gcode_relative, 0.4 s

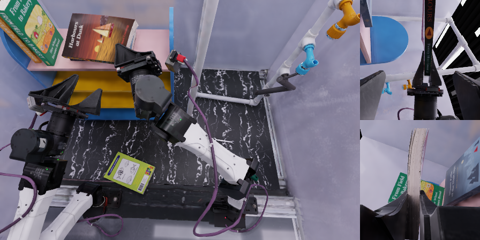R 345 117 546, 95 26 20, 26 -22 -94, 13. L 264 221 484, 95 -18 26, -22 23 95, 93. Camera -28 -41 903, 44 0 -90, 4 -100 2

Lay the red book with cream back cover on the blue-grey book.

T1 G91 G1 X0.3 Y-0.5 Z0.2 A0.1 B-0.1 C-0.3 S0.0
T2 G91 G1 X-0.3 Y0.4 Z0.2 A0.0 B0.0 C0.0 S93.7
